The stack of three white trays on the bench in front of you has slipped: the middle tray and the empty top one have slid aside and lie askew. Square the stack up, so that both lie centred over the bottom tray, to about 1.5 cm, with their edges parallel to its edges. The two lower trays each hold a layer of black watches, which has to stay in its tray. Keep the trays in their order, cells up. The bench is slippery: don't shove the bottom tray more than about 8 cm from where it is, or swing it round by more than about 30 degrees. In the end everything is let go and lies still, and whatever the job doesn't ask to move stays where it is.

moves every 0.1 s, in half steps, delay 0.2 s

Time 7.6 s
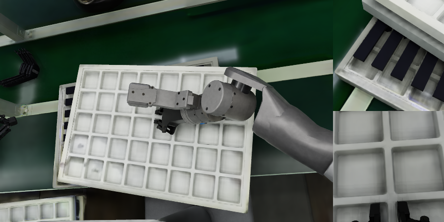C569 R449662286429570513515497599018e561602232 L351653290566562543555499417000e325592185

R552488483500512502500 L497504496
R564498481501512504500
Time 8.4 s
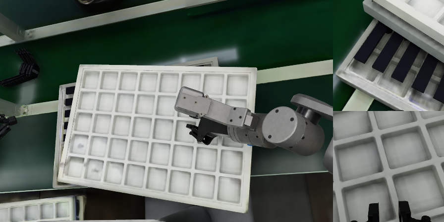C569 R472656281429565528535497594019e574573217 L351653290566561544555500417000e324588186

R573512475498514500500
R575512475496514501500 L500512502
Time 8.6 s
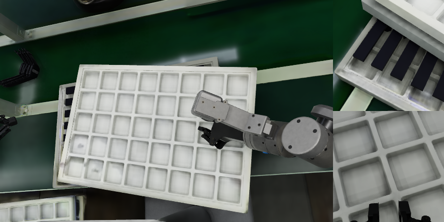C569 R479656278430563532539497592019e574564216 L351653290566562543555499417000e323587186

R575510475498514500500 L503524504e491484516
R577512476498514500500 L502532502500502500500e489484520
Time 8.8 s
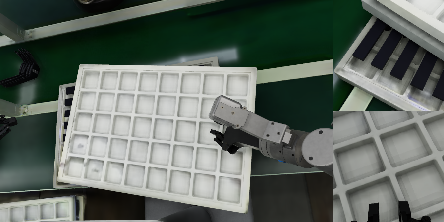C569 R484657277430563534543498590019e574558216 L351653290566562543555499417000e323587186

R575510475498514500500 L502544500
R577508476498516500500 L502554502
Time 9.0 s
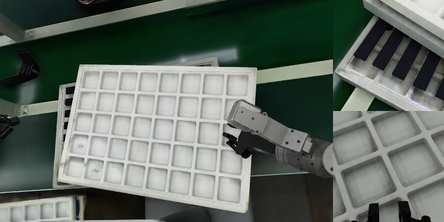C569 R493657274431562538548499588019e573551216 L351656291566561544555500417000e322586188

R573508477498514502500 L503554504
R558534482498508500500 L503558504
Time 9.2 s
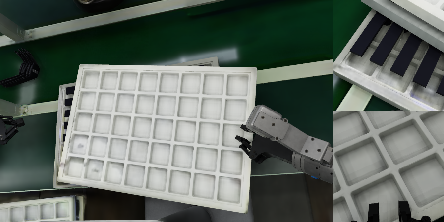C569 R500657272433561542552499585019e572547217 L351661291566561543555500416000e321585190

R542556486e509538506 L503560506
R527554491 L501552506
